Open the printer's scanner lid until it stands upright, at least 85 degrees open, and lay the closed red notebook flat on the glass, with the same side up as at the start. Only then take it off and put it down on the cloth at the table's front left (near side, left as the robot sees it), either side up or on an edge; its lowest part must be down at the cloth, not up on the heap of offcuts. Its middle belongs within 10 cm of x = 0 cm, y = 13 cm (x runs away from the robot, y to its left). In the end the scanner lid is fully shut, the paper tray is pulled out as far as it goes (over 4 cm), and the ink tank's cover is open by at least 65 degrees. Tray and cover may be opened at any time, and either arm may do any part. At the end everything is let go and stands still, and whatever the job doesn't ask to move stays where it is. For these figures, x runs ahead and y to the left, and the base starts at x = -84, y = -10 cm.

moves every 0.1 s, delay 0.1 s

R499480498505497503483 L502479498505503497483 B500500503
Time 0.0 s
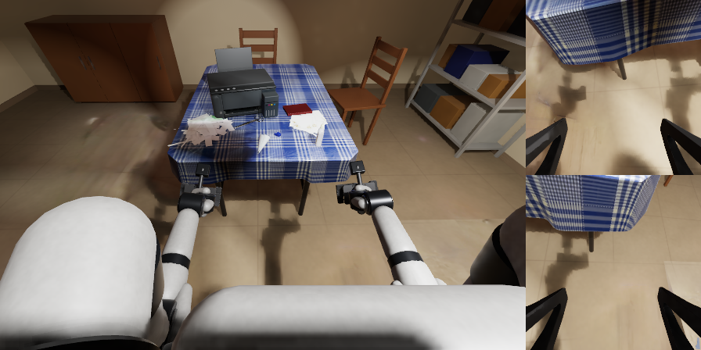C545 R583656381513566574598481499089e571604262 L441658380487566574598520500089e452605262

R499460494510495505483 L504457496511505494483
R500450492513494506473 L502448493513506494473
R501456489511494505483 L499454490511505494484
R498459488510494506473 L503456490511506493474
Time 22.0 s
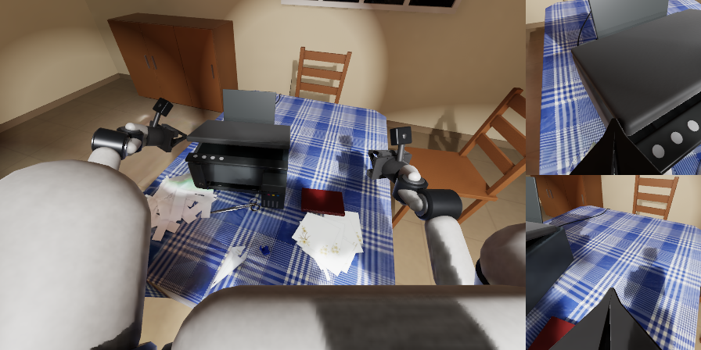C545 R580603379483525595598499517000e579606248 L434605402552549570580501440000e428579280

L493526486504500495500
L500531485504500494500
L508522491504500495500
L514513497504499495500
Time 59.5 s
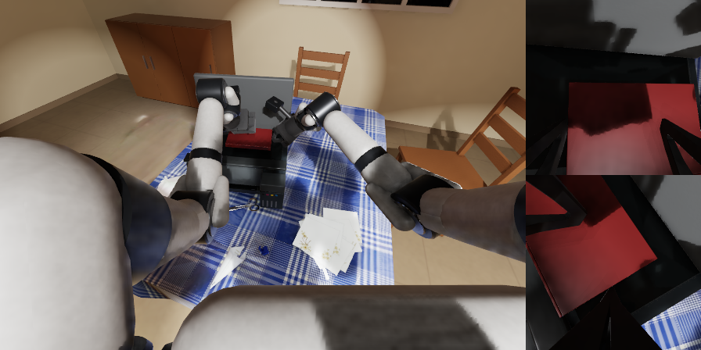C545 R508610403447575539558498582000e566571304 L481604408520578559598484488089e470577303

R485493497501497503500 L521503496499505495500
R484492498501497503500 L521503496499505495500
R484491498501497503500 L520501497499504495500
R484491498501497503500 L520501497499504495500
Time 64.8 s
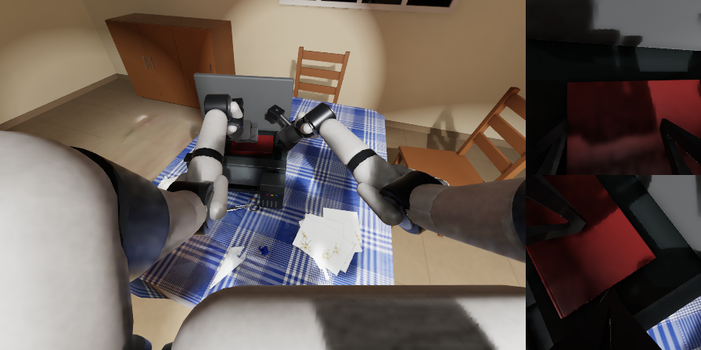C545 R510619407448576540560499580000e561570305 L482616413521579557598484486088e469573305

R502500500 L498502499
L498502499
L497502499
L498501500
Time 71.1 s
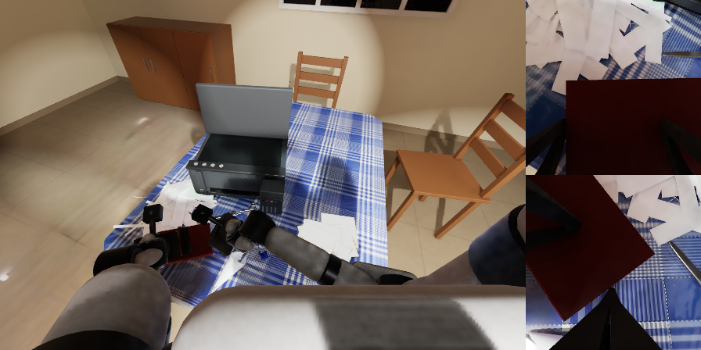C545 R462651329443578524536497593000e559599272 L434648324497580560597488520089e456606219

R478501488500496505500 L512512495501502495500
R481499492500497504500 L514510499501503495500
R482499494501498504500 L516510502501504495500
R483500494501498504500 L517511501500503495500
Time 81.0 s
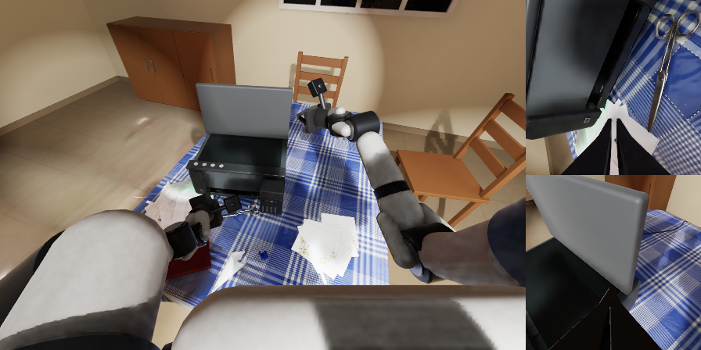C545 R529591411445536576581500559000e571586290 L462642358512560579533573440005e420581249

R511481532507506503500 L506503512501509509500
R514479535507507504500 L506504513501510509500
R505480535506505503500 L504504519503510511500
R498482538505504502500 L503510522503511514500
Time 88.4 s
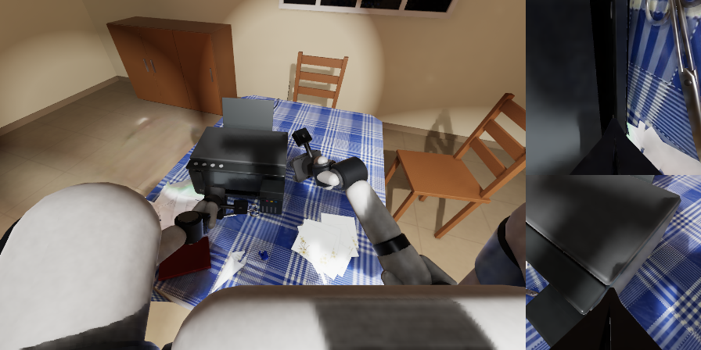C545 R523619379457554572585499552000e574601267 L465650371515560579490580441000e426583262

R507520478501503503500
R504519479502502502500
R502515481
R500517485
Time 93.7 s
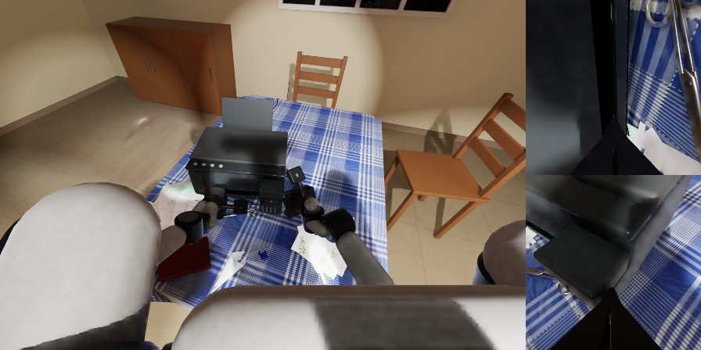C545 R518637364460551576588498547000e571607249 L465650371515560579490580441000e426583262

R495485497
R495484498
R494484499
R494483501
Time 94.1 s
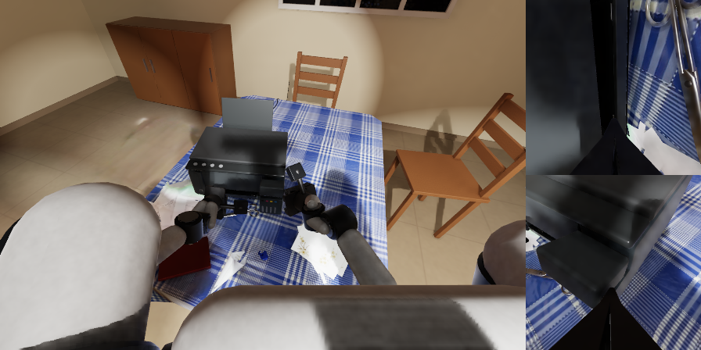C545 R518633363461552576588498547000e571607249 L465650371515560579490580441000e426583262

R493482503
R492481504
R492479506501499503500
R493478508502499503500
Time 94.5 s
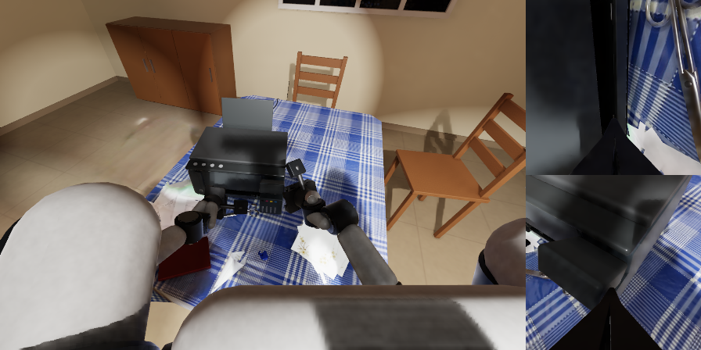C545 R518630364462553576589498546000e571607251 L465650371515560579490580441000e426583262

R494479509502498503500
R492481509501498503500
R494483509500498504500
R494485510501498504500
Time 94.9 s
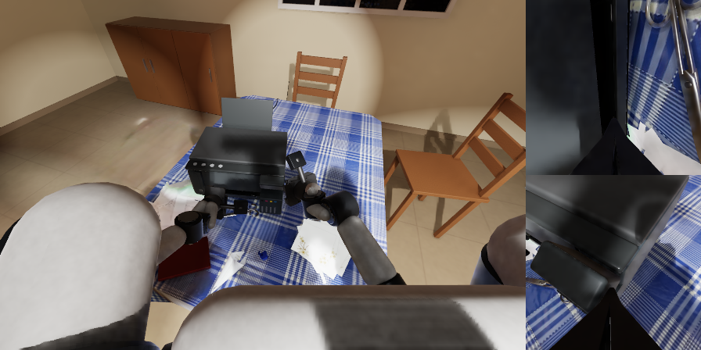C545 R519626367462552576589497546000e571606254 L465650371515560579490580441000e426583262

R493489506501498503500
R493491502500498503500
R492490502500498504500e503497506
R493492501500498503500e503497504
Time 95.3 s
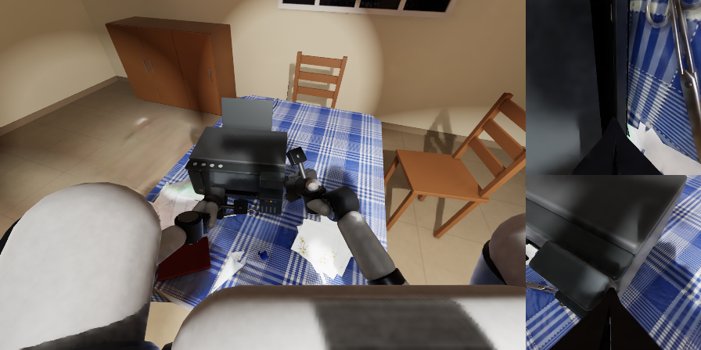C545 R519624369462552576589498546000e570606256 L465650371515560579490580441000e426583262

R500500500500500500500
hold
R500498500
R500496499
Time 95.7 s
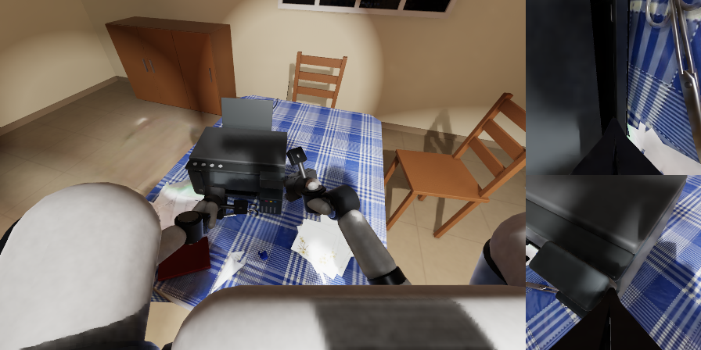C545 R519624369462553576589498546000e571606256 L465650371515560579490580441000e426583262

R501497498
R501499498
R501498499
R501497499
R501497500
R500497500
R500498500
R500498500
R500498500
hold
R506498499 L500501502
R512498498 L500503504
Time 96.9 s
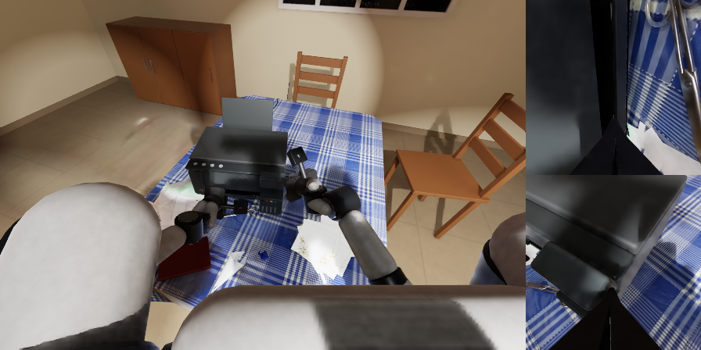C545 R519624368462552576589498546000e572606255 L465650371515560579490580441000e426583262

R519498493 L501504506
R526500489 L501503507501499500500
R526499483498501499535 L500502508
R524499481498501499535 L500501507
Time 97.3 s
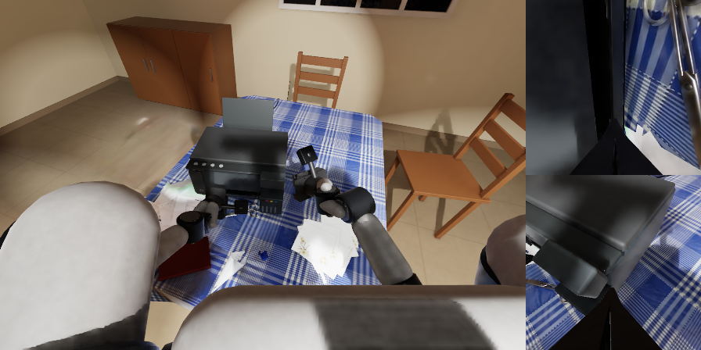C545 R525620366460550577588499547004e576605252 L466652373515561578490580440000e428584263

R521501482498501498527 L499500506
R513506488497501498507e514495492 L500498504
R511505490497500498540e514494495 L500498504
R515502492498501497540 L500499504
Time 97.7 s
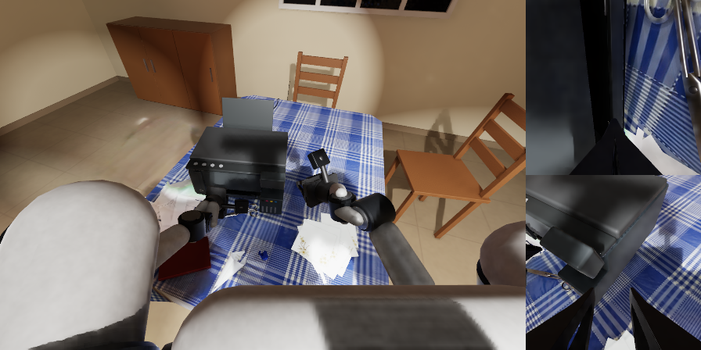C545 R530619360459550576588500547041e580605246 L465653374514561578491579440000e429585264

R516499493499502498540 L500499504
R510504492498501499523 L500498504
R510506492498501498511 L500498504
R510504494e512494497 L500498504
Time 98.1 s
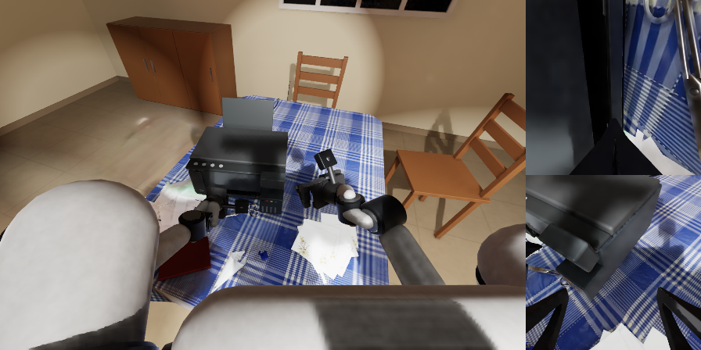C545 R534617357460550577588499547088e583604244 L465654374514561578491579440000e430585264

R510503494e513493498 L500498503
R512502496499502498500 L500498503
R511499498 L500497503
R507503498 L500497503
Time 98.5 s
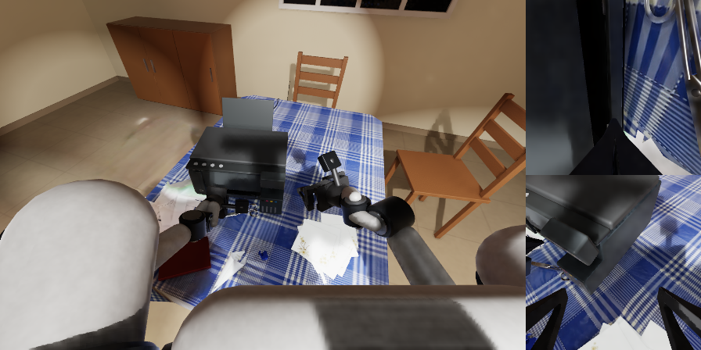C545 R536616355459551576588500547089e587602243 L465654375514561578491579440000e430585264

R506504499e505497501 L500497502
R505503500e505497502
R506504501
R506503502
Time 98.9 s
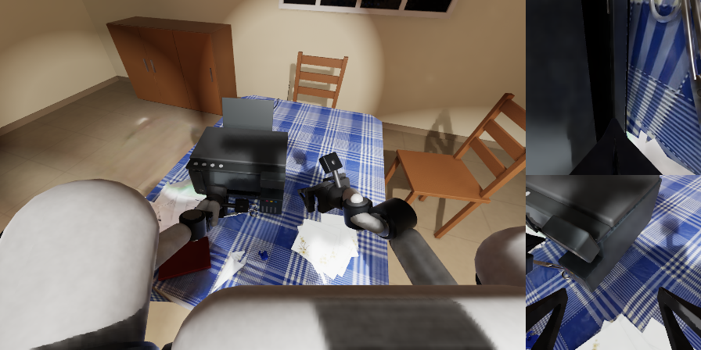C545 R536617354459551576588500547089e588602242 L465653375514560579491580441000e430585264

R506503502
R504501502
R503501501
R502501500
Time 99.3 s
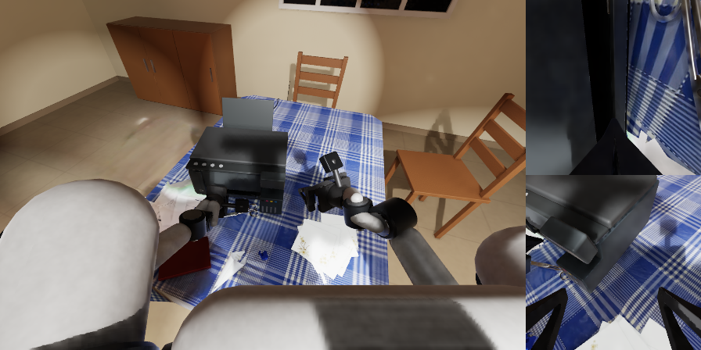C545 R536616355460551576588499547089e588602242 L465653375514560579491580441000e430585264

R502502500
hold
L500500503
L501501505
L501500507
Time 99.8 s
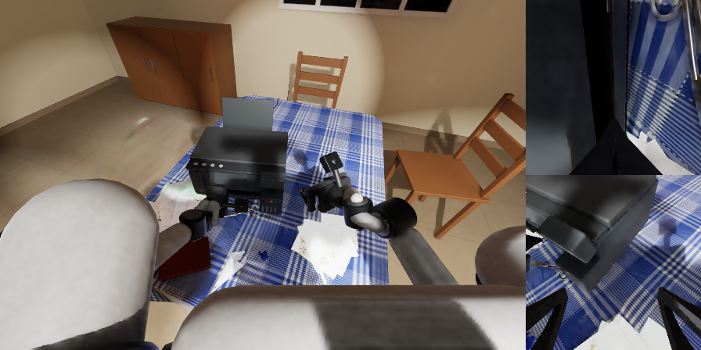C545 R537617355461551576589499546089e588602242 L465654376514560579491580441000e431585265

L501499507
L501500506
L501501506
L502501506
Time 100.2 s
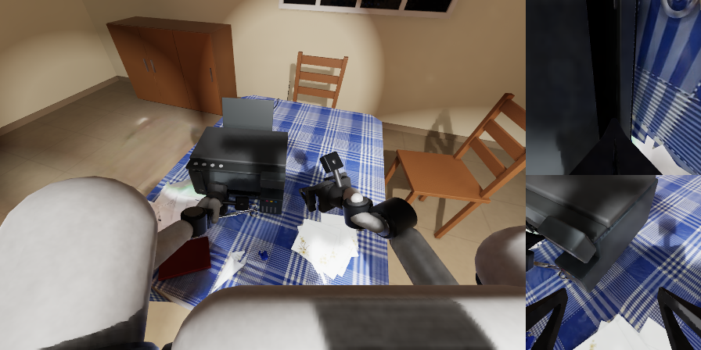C545 R537617355461551576589499546089e588602242 L465654379514560579491580441000e432586267

L501500506
L501500506
L501502505
L502502505
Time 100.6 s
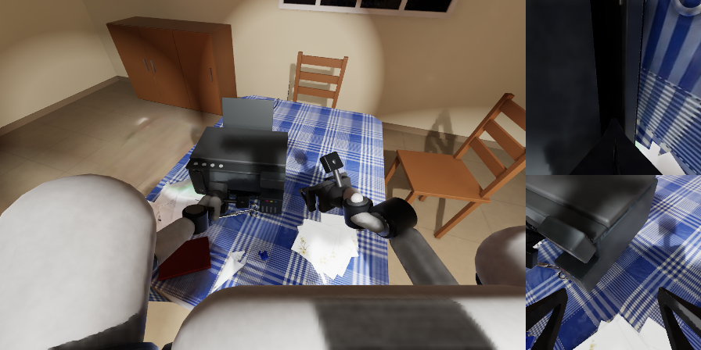C545 R537617355461551576589499546089e588602242 L466655381514560579491580441000e434587269

L502502506
L501502506
L501502505
L502503504
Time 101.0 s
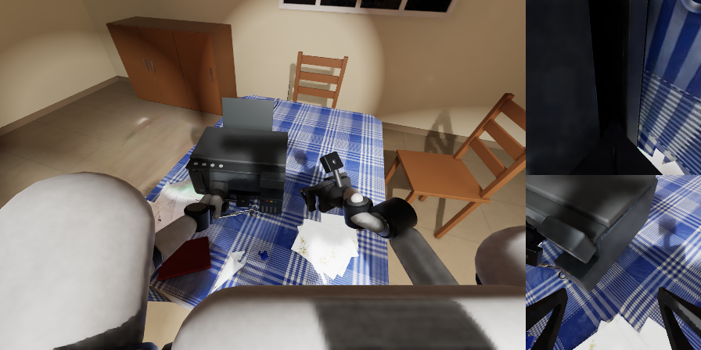C545 R537617355461551576589499546089e588602242 L466656383514560579490580441000e436587270

L502503504
L501504503
L500500500
L500500500
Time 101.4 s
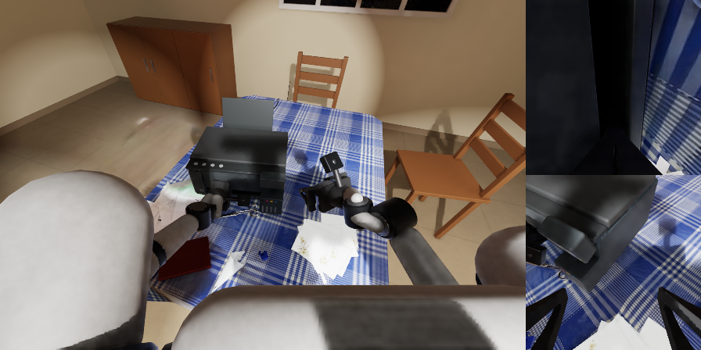C545 R537617355461551576589499546089e588602242 L466657385514559579490581442000e438588272

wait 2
L500502499
L499505498
L499507496
L498509494
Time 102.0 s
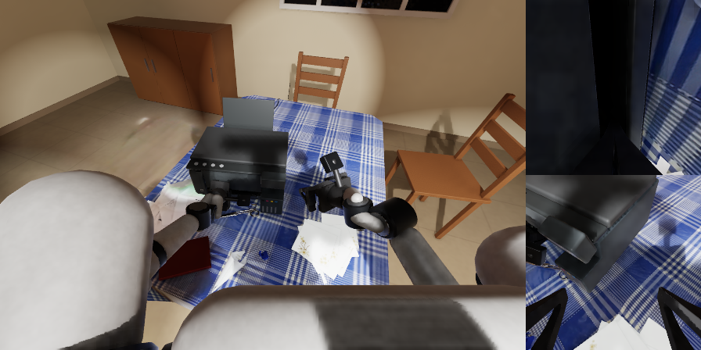C545 R537617355461551576589499546089e588602242 L466657385515559580491581442000e438588272

L497509490
L496509486
L497509479
L494509474
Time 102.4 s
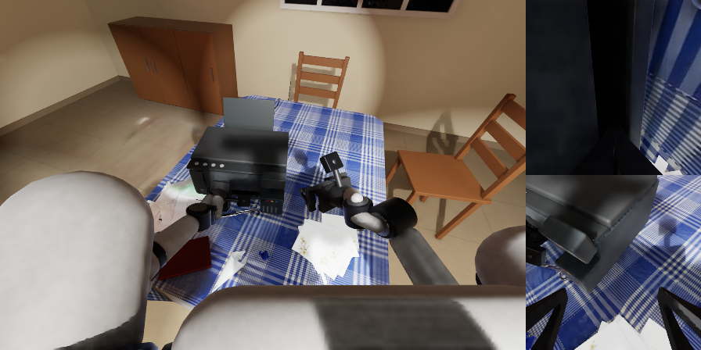C545 R537617355461551576589499546089e588602242 L467657384515558580491582443000e437588271

L495509472
L495509472
L495509474
L495509475
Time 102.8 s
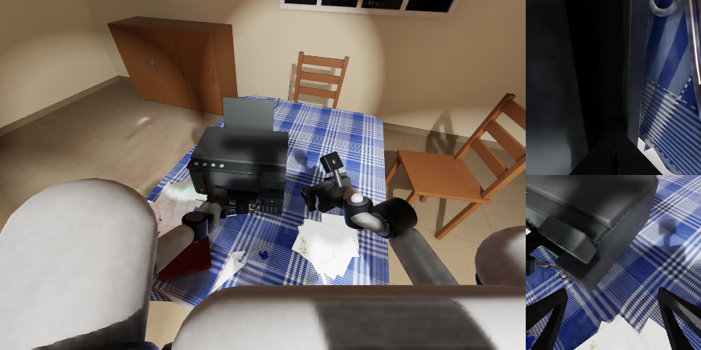C545 R537617355461551576589499546089e588602242 L465657377515558580491582443000e433588265

L496509477
L496509479
L497503485
L497498488
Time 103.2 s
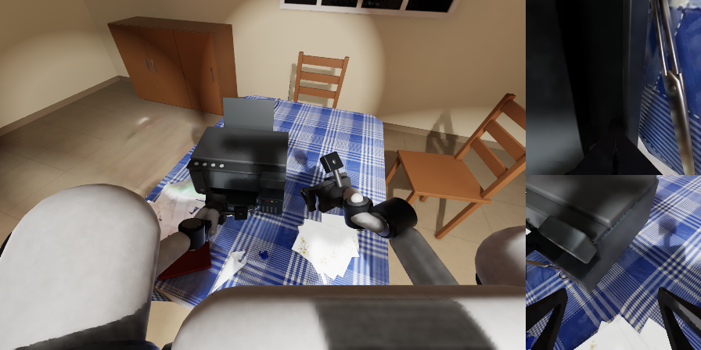C545 R537617355461551576589499546089e588602242 L465657371514558580490582443000e430586262

L499487490
L499478491
L498469485499500500540
L496466479499500501540
